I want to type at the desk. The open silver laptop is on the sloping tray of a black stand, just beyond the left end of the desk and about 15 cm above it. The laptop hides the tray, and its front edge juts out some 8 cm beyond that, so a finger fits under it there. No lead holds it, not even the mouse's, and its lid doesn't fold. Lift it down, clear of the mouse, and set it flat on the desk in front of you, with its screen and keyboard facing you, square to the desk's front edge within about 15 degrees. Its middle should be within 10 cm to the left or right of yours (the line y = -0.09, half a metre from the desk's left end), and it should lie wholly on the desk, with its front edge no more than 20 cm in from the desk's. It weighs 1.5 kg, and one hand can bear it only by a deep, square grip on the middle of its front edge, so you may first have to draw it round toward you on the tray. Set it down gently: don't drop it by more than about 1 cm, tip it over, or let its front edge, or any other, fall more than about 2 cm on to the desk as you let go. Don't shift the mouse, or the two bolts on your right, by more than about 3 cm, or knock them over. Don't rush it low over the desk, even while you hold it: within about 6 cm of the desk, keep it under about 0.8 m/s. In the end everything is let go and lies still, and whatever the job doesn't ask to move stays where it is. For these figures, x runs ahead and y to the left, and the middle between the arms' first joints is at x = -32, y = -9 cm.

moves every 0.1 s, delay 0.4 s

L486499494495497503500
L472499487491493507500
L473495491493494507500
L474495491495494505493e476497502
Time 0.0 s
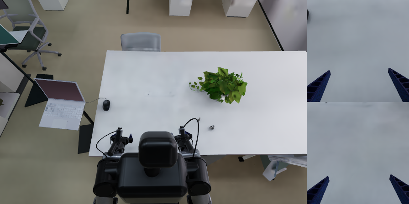C561 R549820359486559579599501516104e564775239 L441821356511559580599499487104e431776235

L468495490495493507493e470494500
L468497488494495509500
L481497494497497505500
L478496493498496506500
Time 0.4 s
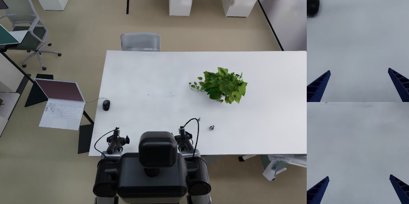C561 R549820359486559579599501516104e564775239 L431821352500567574600505495102e431776236

L469496490497495508500e484494498
L465497488496494509500e481492498
L477498492497496507500
L478498493498497505493
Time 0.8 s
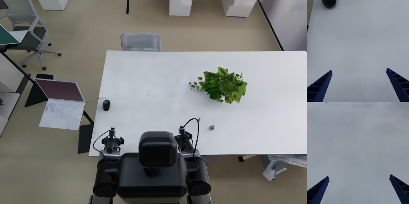C561 R549820359486559579599501516104e564775239 L420820348488571569599515502098e423775237

L469497491497496507493
L463498487496495509500
L476499492498496506500
L475499492499497507500
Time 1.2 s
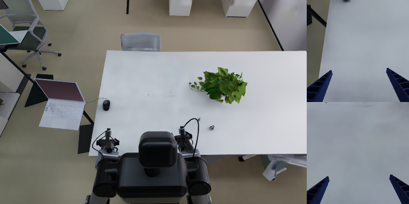C561 R549820359486559579599501516104e564775239 L409819345476572565596525507096e419773237

L467498491499496509500e494494495
L463499489498495510500
L476499493499497507500
L476499494500498507493
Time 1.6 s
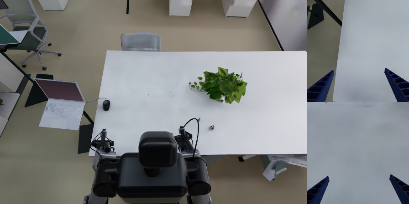C561 R549820359486559579599501516104e564775239 L398818342466571561593535512091e417772236

L467498493500498509493
L462498491500497510500
L475498494500498507500
L476499494500498508495
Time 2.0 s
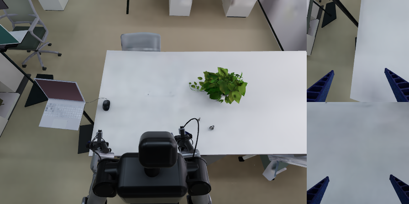C561 R549820359486559579599501516104e564775239 L386818339455567559588545516090e416771235

L467497495501498511495
L463499493501498511500
L476500495501499507500
L476500496501500507500
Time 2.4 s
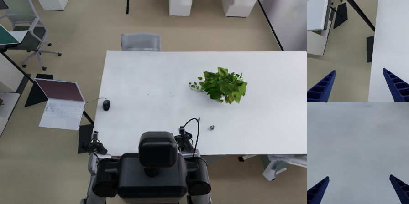C561 R549820359486559579599501516104e564775239 L374816338445560559581555519084e415769233

L468498497502501511500
L462498495502502512500
L478501496501501506500
L477499497501500508492
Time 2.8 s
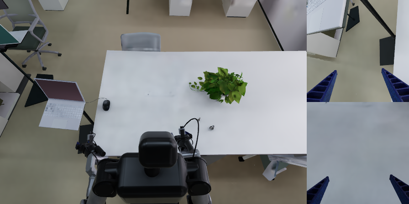C561 R549820359486559579599501516104e564775239 L362815337437550560573565522081e415769233

L469496502503502512492
L467499500502501511495
L467499501502504512495
L466497505504507513500
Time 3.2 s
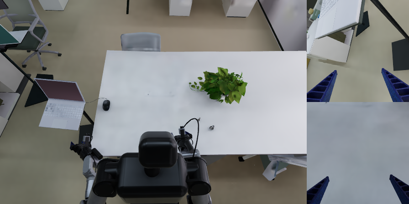C561 R549820359486559579599501516104e564775239 L350814337433539563564574523079e415769233

L475501501502504508500
L476501503501505508495
L473496508502509512495
L479504501503505507500e514517557
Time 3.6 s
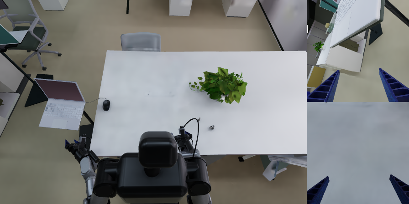C561 R549820359486559579599501516104e564775239 L338812340432522570551583523071e419774239

L482505500503506505494e489503531
L483501504501508505495
L482497503500507506500
L490500503500505503500
